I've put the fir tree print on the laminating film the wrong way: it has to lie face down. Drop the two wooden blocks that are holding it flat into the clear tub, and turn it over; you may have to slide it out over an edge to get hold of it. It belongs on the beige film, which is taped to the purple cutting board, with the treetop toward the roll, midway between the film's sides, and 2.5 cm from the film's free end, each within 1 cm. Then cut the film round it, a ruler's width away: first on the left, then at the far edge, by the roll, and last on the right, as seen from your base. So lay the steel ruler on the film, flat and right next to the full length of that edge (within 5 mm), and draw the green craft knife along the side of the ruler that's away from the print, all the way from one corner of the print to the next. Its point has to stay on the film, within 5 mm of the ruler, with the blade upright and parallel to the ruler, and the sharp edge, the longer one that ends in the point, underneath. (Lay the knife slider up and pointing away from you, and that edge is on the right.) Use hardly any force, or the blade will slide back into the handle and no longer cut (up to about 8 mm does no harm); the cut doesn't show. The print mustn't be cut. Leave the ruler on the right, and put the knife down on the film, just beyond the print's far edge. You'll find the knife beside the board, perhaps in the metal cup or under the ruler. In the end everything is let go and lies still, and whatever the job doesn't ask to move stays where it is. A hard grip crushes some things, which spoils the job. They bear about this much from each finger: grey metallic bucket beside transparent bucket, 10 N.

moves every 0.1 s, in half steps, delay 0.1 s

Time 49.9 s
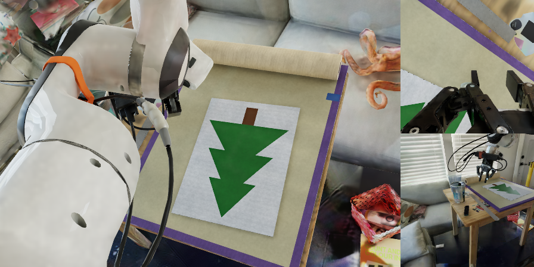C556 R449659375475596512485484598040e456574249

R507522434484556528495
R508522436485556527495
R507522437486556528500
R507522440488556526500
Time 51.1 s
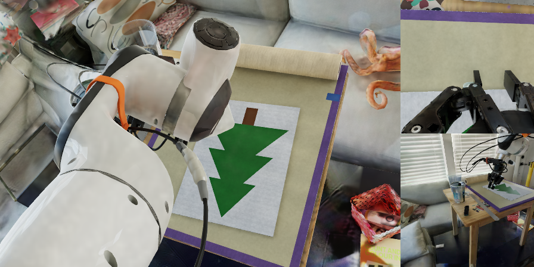C556 R454670362462592511531502595034e459572242

R489522491505510507500
R489522491503508505500
R490518494503506505500
R491512495505506504500
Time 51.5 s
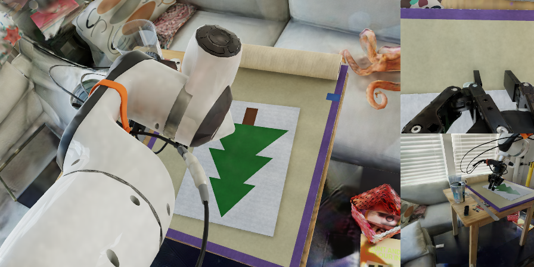C556 R454672361461592511533502594034e459572242

R490510496506506505500
R490508496506506505500
R490508496505506504500
R491508495505506504500
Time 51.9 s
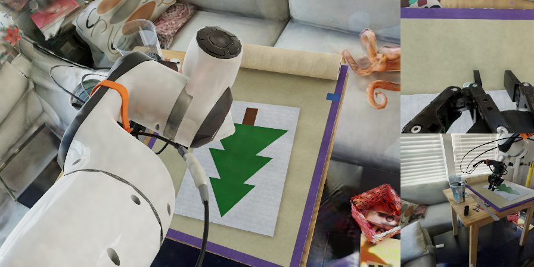C556 R454672362461591512534502594034e459572242

R492506493505504504500
R494502492
R498496493
R500492494
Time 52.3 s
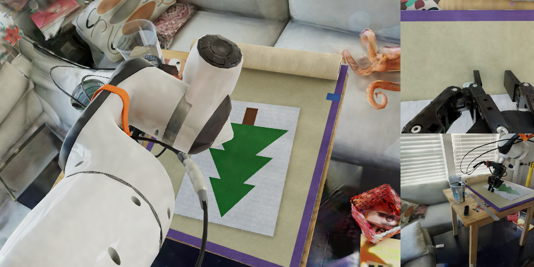C556 R453674361460591514535501594034e459572241

R501492496
R500494497
hold
hold
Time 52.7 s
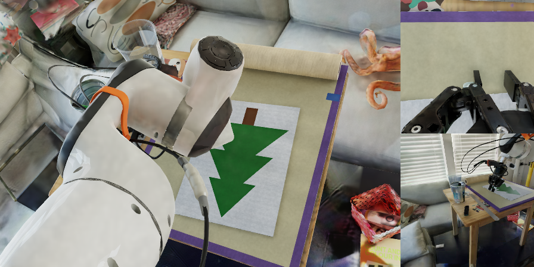C556 R453672361460590515535500594034e459572240

R500504503
R500504503
R502504501
R502504501
R502504504
R502502504
R502502504
R502502504
R502502504
hold
R502500504
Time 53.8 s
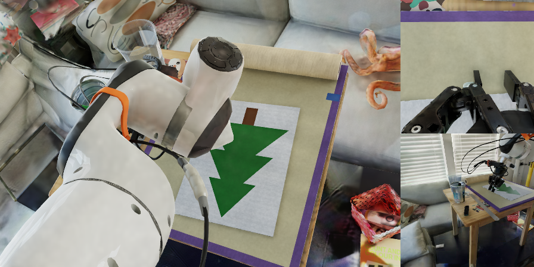C556 R453673360460590514535501594034e459572240

R502498504
R502498504
R500498503
hold
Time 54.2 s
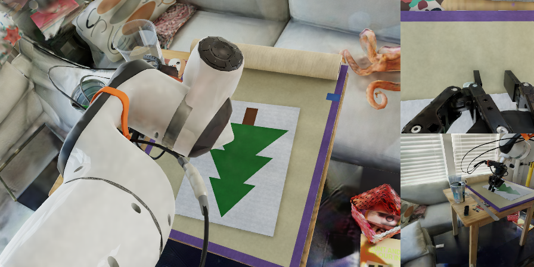C556 R453673361460590514535501594034e459572240

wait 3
R500502500
R500506500
R500508500
R500510500
R500510500
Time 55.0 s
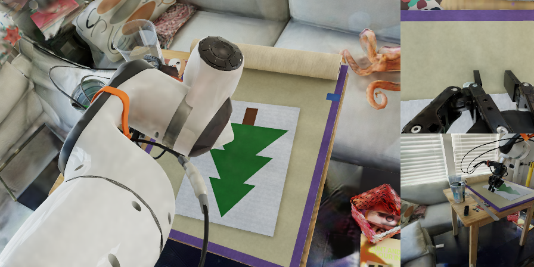C556 R453674361460590514535501594034e459572241

R500510500
R499510502
R499510502
R500512500
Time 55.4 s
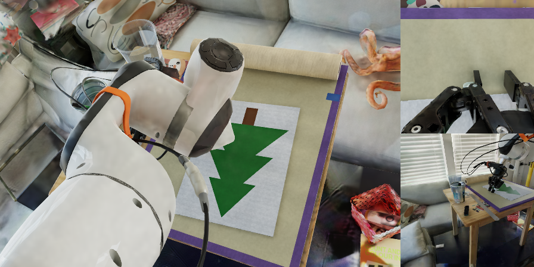C556 R453675361460591514535501594034e459572242

R498512499
R498512499
R498512499
R500500500
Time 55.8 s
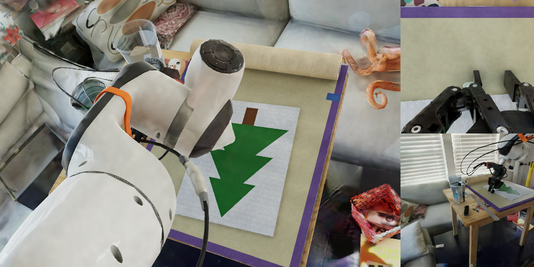C556 R453676361460590514535501594034e459572242

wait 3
R504502498
R507504498
R512506495
R517508493
R520508489
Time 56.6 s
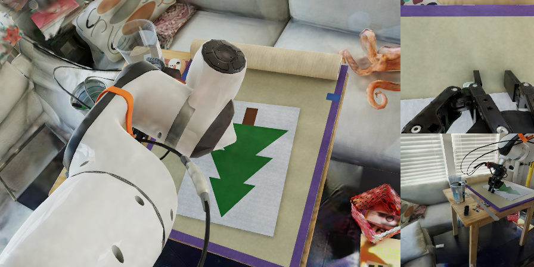C556 R454676361460590514535501594034e459572242

R523508486
R524508484
R524508481
R527508478
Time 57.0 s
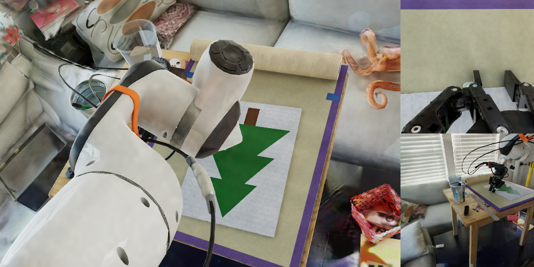C556 R457676361460590515536500593034e460572242

R527508475
R528510474
R528510471
R526510470
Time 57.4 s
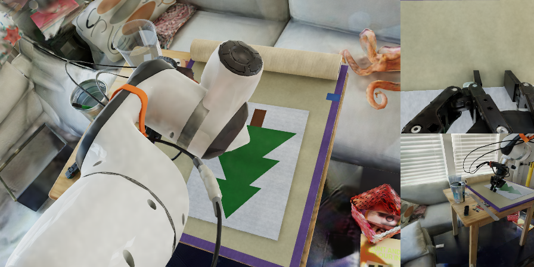C556 R461676361460590516536499593034e460572242

R526510467494496500500
R526510464494496500500
R527510463494496500500
R527510463494496500500
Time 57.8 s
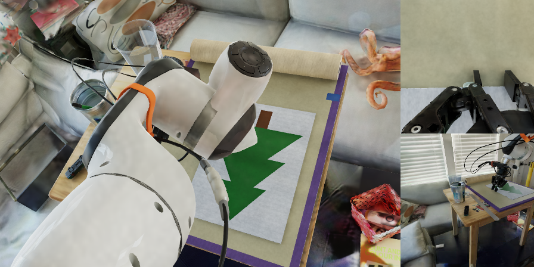C556 R464676360460590517536499593034e461572242

R527510463493496499500
R520510465493496499500
R520508465493496499500
R520506465494496498500
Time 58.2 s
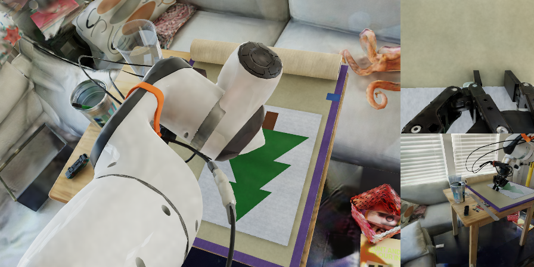C556 R467676359459590517536499593034e461572241

R519504466494496498500
R517500465494496498500
R513502466494496498500
R509502468493496499500
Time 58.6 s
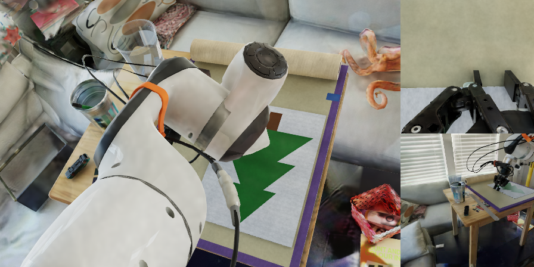C556 R469676359460590517536499593034e462572241

R505502470494496500500
R503500469494496500500
R502500470496496499500
R502500470496496499500
R501500472496496499500
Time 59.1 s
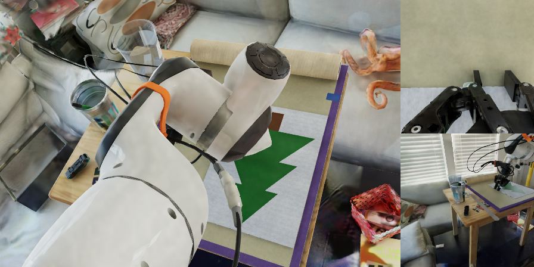C556 R469676358460590516536499593034e462572241

R502500473496496499500
R500500479
R499500489
R498500496
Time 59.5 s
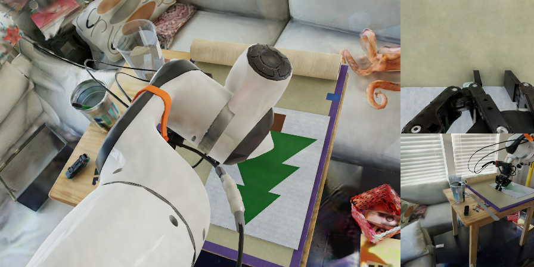C556 R470676355460590514535501594034e462572240

hold
hold
R499500504
hold
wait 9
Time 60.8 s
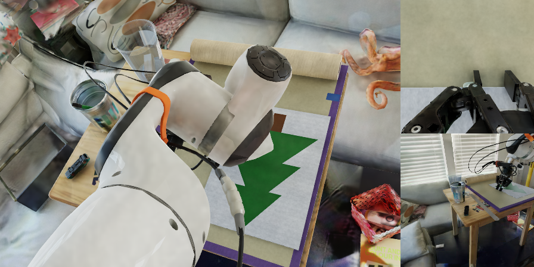C556 R469676355460590514534501594034e462572239

hold
R503500503
R503500503
R506502502
R510504501
R515506498
R520508496
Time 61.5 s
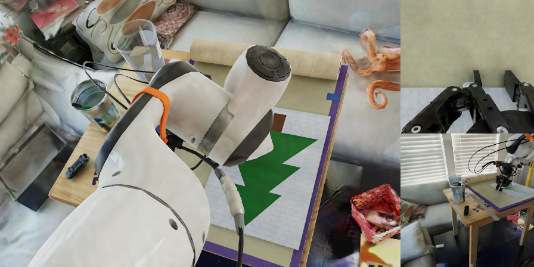C556 R470676355460590514535501594034e462572239

R524508494
R526510491
R530510489
R532510488
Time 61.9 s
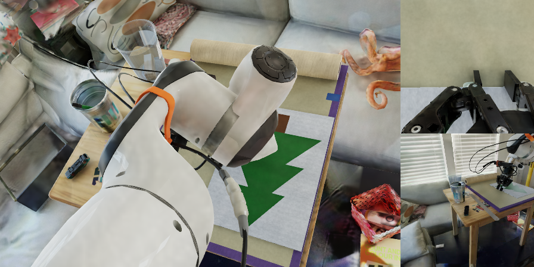C556 R472676354460590515536501593034e462572239

R532510485
R531510482
R531510482
R531510479
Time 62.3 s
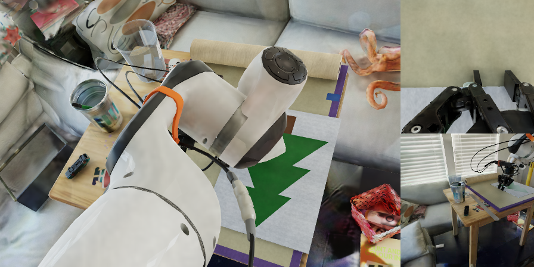C556 R475676354460590515536500593034e463572239

R531512479
R531512479
R531512479
R531512479
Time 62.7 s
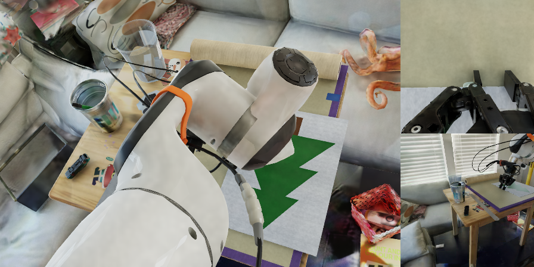C556 R479676352460590516536500593034e464572239

R531512479
R530512478
R524512481
R523510483
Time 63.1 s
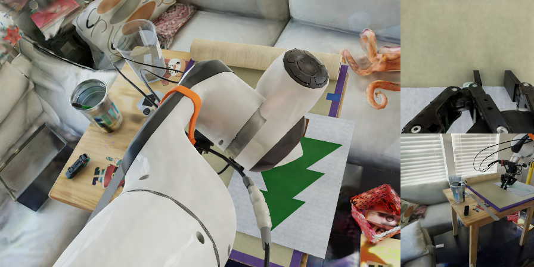C556 R482676351460590516536500593034e464572238

R523506483
R520504483
R519500485
R515500486
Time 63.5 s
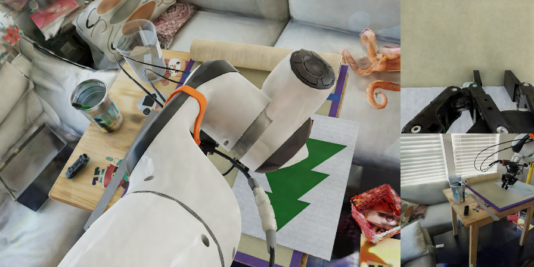C556 R484676350460590515536500593034e464572238

R510500488
R506500490
R505500491
R505500491
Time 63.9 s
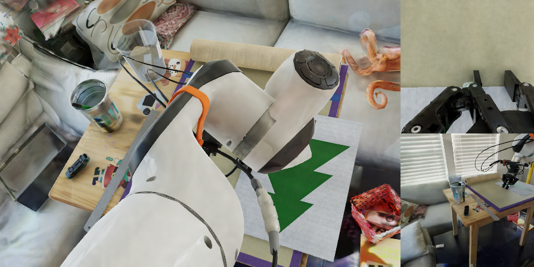C556 R485676350460590515536501593034e465572238

R504500495
hold
hold
hold
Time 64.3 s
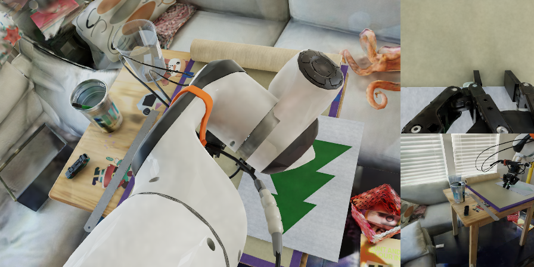C556 R486676349460590514535501594034e465572238

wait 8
R499482502
R497466500
R504450498496508505500
R509442492492514509500
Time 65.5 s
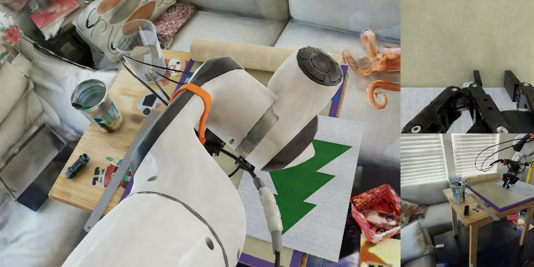C556 R486673349459590513534501594034e465572238

R526450485488524516500
R540462479486530522500
R549474477484538528500
R553484482482542532500
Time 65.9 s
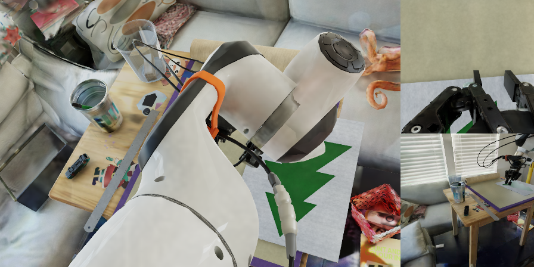C556 R491667346454588512544511589034e466572238

R553490488483544535500
R555494492481544537500
R555494495480544535500
R556494496480544535500
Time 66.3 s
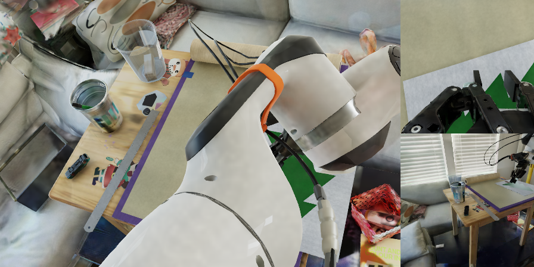C556 R499667342444582514557526578034e469573241

R555492498480544535500
R555490498480544535500
R558490497481544534500
R559490499481544534500
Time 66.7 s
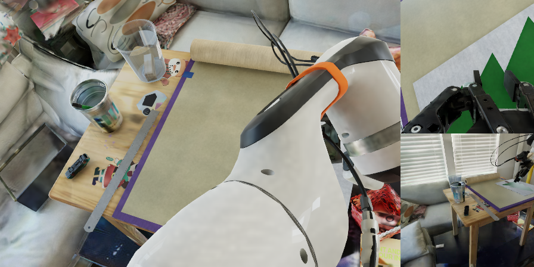C556 R509666338433572519566546559034e474576246

R559490499481544534500
R561490497478544534500
R561490497478544534500
R562490498480544533500
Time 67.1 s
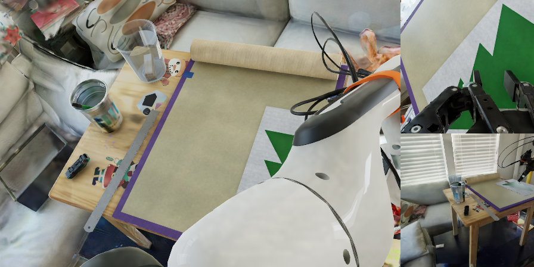C556 R518666335427563526568562539034e479579250

R562490498481544534500
R565488498481544534500
R566488497481544534500
R566488497480544533500
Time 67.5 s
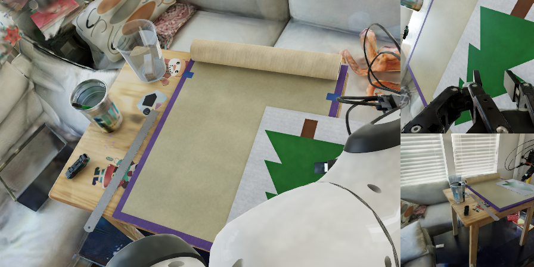C556 R527665332424554536562576519034e484582253

R566488497480544533500
R566488497480544533500
R565492498481544534500
R564494497483542535500
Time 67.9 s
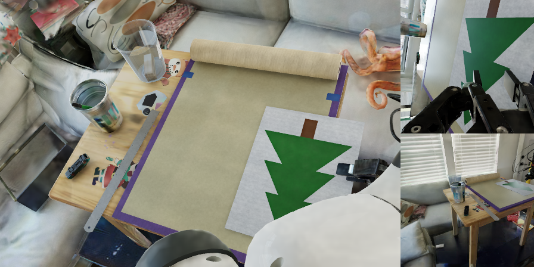C556 R536665330424546546551586498034e489585254

R552506501491538537500
R543516503500536540500
R530532508509534542500
R518542510513530543500
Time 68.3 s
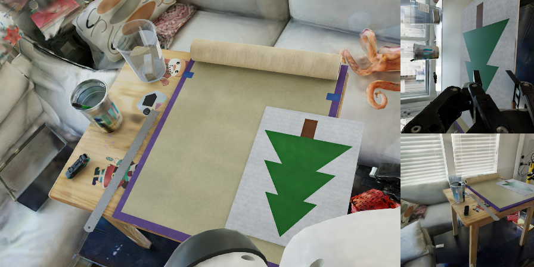C556 R543666328426533558533594489034e495588255

R509536511512524535500
R505530512513520530500
R505522512513520525500
R505516512513518522500
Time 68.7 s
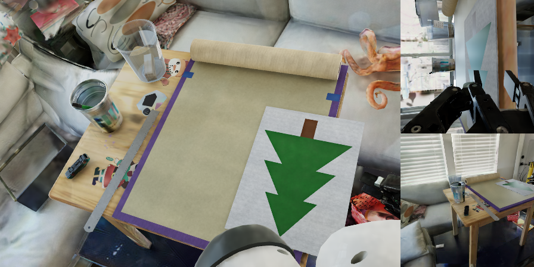C556 R544673328426519565517598491034e500593257

R505514510513518519500
R506506508509514514500
R506506508511514512500
R506506508511514512500
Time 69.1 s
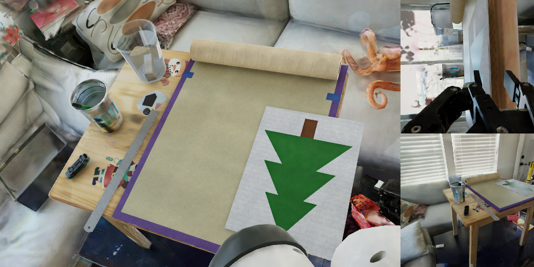C556 R544676329429509570507600495034e503597258

R506510508509514514500
R506512505509514514500
R506508505508512509500
R506504505506510505500
